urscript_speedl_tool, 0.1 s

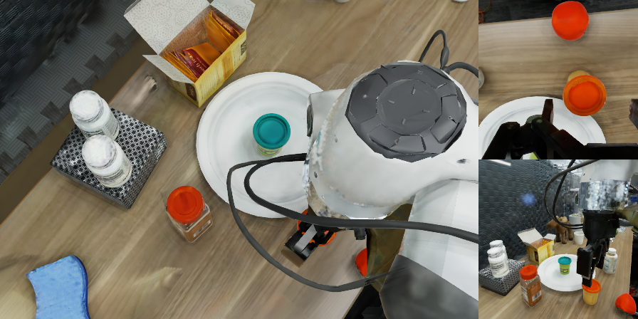R 101 646 142, 0 100 0, -65 0 -76, 74. Camera 736, 0 95 32, 100 0 0

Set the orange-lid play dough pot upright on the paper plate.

speedl(in_tool([0.002, -0.003, 0.081, 0.00, 0.00, 0.00]), a=5)
rq_move(27)
